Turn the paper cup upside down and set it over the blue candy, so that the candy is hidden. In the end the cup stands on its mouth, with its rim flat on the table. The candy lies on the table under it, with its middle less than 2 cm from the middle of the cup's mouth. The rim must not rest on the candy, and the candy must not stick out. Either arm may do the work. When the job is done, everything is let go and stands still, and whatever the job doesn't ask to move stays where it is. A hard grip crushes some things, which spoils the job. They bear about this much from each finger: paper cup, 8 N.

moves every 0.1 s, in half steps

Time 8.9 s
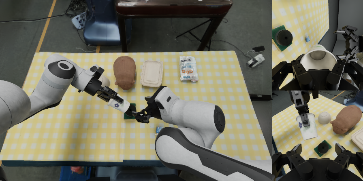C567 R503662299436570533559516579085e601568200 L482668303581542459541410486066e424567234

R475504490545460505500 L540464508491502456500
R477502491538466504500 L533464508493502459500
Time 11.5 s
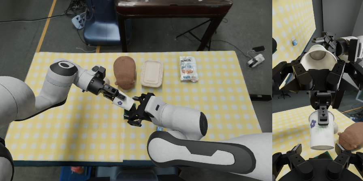C567 R490670300428560535544502590085e607579223 L487663304587524457521403490066e420572240

R482524528500502493500
R490518525500502493500
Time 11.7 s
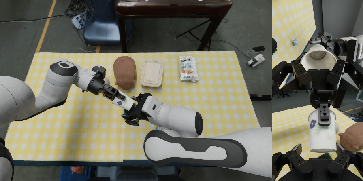C567 R488672301428560535544502590085e605580227 L487663304587524457521403490066e420572240

R498512523500502493500
R501508521501504494500
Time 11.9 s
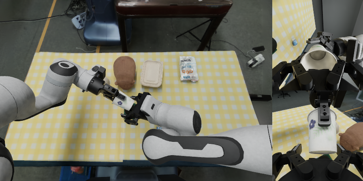C567 R487672301428560535544501590085e604580229 L487663304587524457521403490066e420572240

R503506517500504496500
R504504514
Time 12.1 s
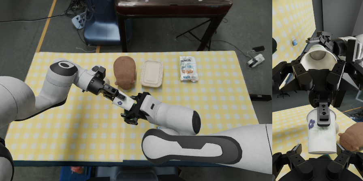C567 R487673302428560535544501590085e604580229 L487663304587524457521403490066e420572240

R506502513
R506502513
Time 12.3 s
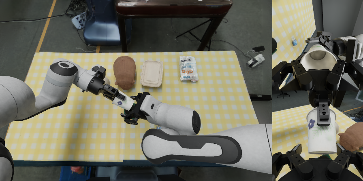C567 R487673302428560535544501590085e603580229 L487663304587524457521403490066e420572240

R506502513
R505502511
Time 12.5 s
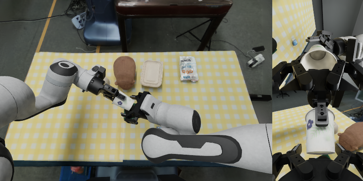C567 R488672303429560535545501589085e603580229 L487663304587524457521403490066e420572240

R503502508
hold
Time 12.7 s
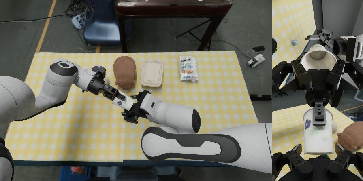C567 R488673303429561536546501589085e602579229 L487663304587524457521403490066e420572240

hold
hold
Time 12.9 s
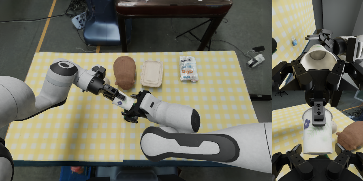C567 R488673304430562536546500589085e602578230 L487663304587524457521403490066e420572240

hold
R498498497
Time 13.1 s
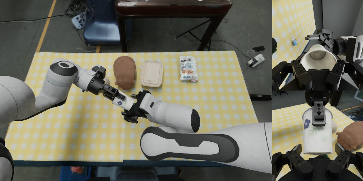C567 R488673304430562536546500589085e601578229 L487663304587524457522403490066e420572240

R498498497
hold
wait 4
